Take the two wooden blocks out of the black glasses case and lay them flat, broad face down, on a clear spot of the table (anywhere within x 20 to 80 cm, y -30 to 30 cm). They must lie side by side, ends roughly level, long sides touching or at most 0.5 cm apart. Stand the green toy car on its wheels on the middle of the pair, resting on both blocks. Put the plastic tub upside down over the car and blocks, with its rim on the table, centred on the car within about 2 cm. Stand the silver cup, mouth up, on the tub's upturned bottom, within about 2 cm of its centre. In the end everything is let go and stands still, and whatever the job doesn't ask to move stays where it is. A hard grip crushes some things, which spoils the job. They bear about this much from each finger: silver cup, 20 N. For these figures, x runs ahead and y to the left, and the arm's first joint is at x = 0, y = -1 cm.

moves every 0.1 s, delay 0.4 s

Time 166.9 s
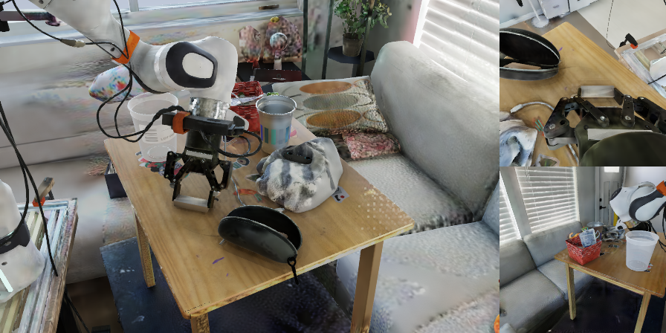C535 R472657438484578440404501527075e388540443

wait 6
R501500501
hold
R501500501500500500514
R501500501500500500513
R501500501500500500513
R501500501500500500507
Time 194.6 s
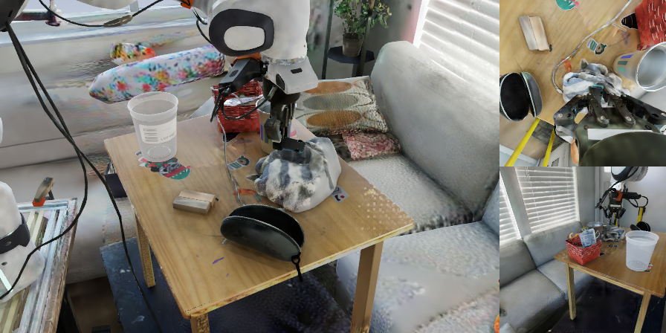C535 R518633464501599512537488592028e399544441

R440505482518499491490
R441506482518500491490
R442506483518500491490
R442507484519500491490
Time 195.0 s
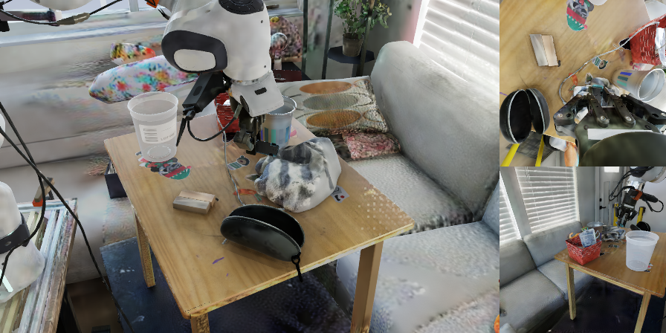C535 R503633460506595530533469589028e383539436

R443508484519500491490
R443508485519500491490
R443509487519500492490
R442509489520499493490
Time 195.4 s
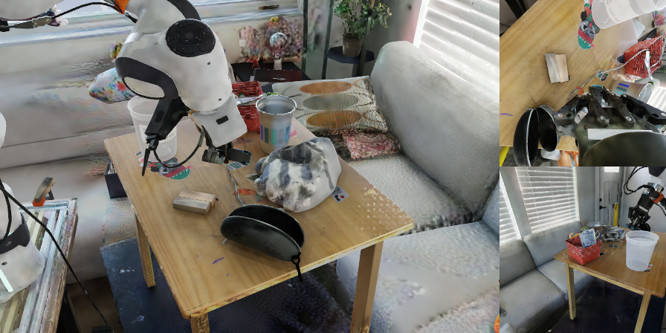C535 R489634454510588547528452584028e369537432

R446508491519499493490
R456514494516500494490
R467519498512501495490
R476520502509501497490
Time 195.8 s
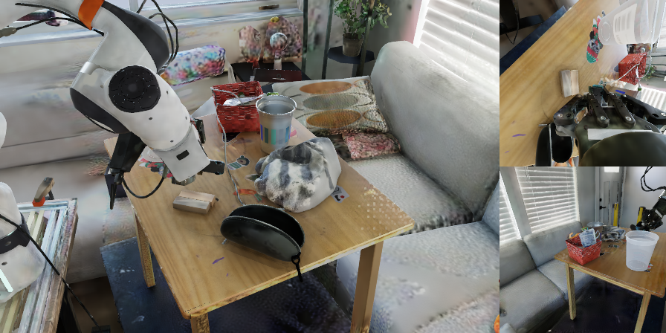C535 R475637448515578561522437575028e357538429

R484520505506501498490
R490519505505502499490
R494518505503502500490
R496519503502502500490
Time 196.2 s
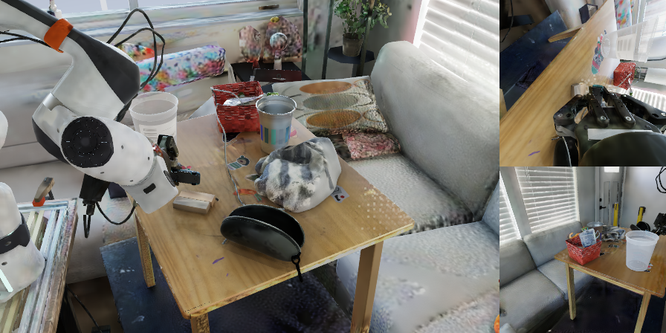C535 R464641444518568571517427566028e350539426

R498519502502502500490
R499519502502503500490
R499519502501503500490
R499519503501503500490
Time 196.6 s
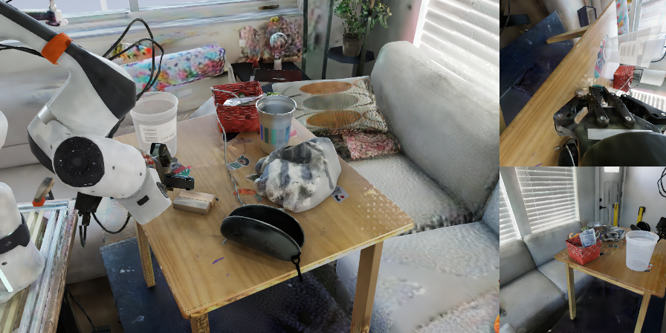C535 R461644445518566573515425564028e350539425

R498515503501503500490
R498512503501503500490
R498510503501503500490
R498508503501503500490
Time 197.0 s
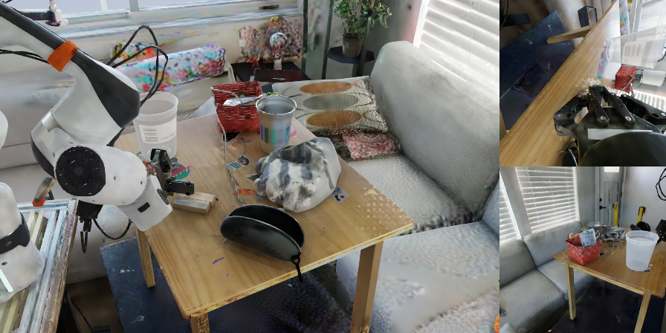C535 R461647445518565573515424564028e353539425

R498508503501503500490
R498508503501503500490
R498507503
R498504502
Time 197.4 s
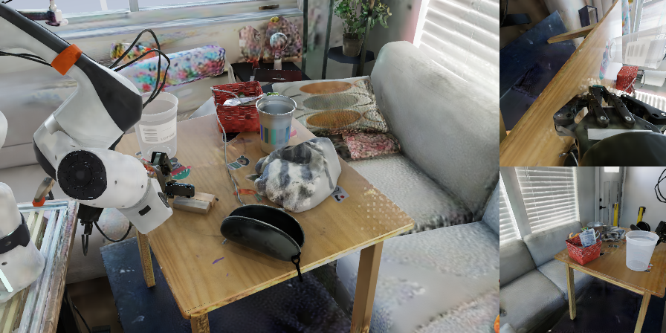C535 R461649445518566573515425564028e354539425

hold
hold
hold
hold
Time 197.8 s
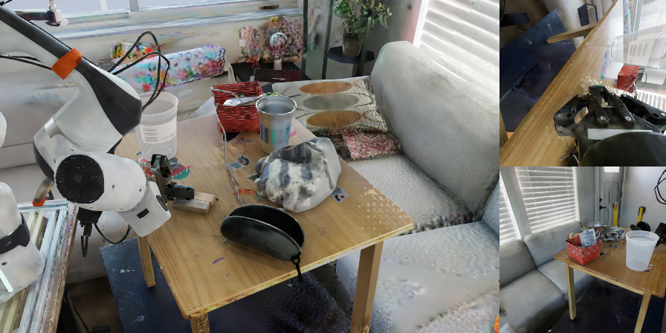C535 R461651446519565573516424563028e354539425

R500499500500500500514
R500499500500500500507
R500499500500500500507
hold
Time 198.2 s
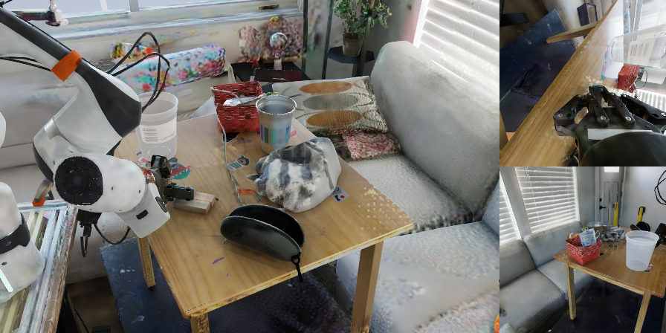C535 R461651446519565574517424563028e354539424

hold
hold
hold
hold
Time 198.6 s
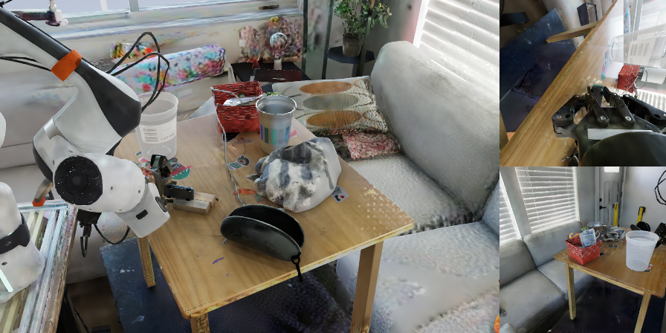C535 R461651446520565574517424563035e354539424

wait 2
R496494494
R493487488
R490480483499498501500
R488475480497496502500
R489472482493490504500
R492471486489485505500
R495477491486481506540
R498483495484480507540
R500490497484481507540
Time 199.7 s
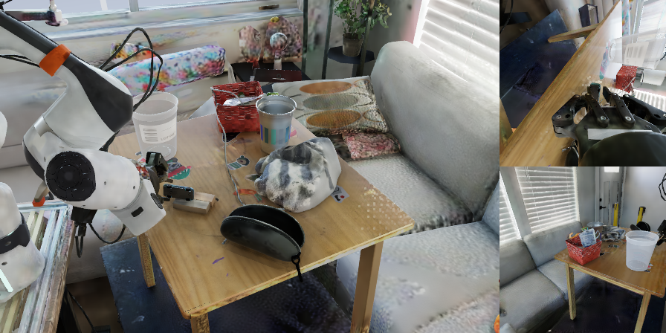C535 R459647442519566573514425564035e350540424

R502496498484482508540
R503499499484482508531
R504501499484481509523
R505501499483480509514
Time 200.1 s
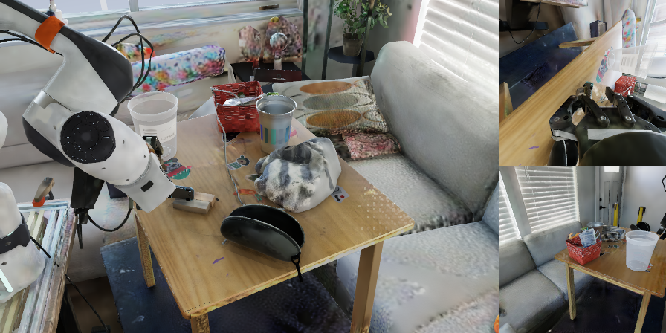C535 R458639441507574567503433574052e348540425

R506501499482480509505
R506501499481479509500
R507500499481479509500
R507500499481478509500
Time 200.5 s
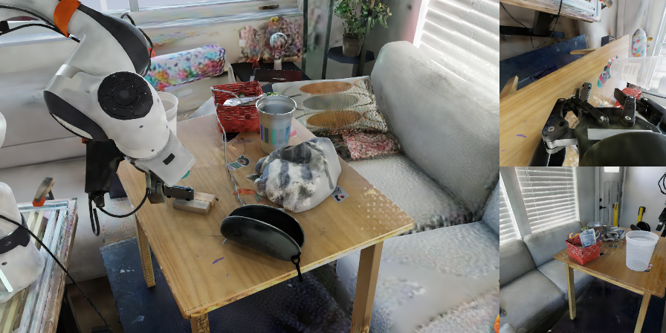C535 R458638442494583556490444582085e352539426

R507500498481479509500
R507500498480479508500
R508501497480478508500
R508500497480479508500
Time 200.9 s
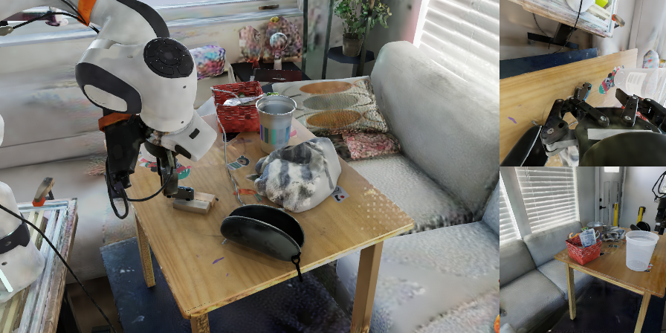C535 R459638443480590539474457586088e359538428

R508500497481479508500
R508500497481480507500
R508500497482480507500
R508500497482479507500
